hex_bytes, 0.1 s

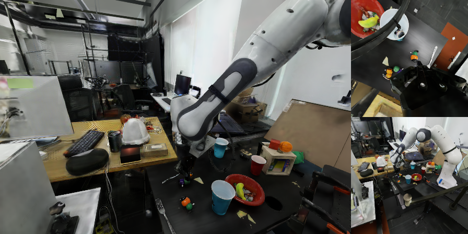R 67 449 457, 14 98 -16, -64 -3 -77, 0. Camera 602, 1 36 93, 100 -4 0

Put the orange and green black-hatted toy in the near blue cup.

7DE8038717F680A8408BF
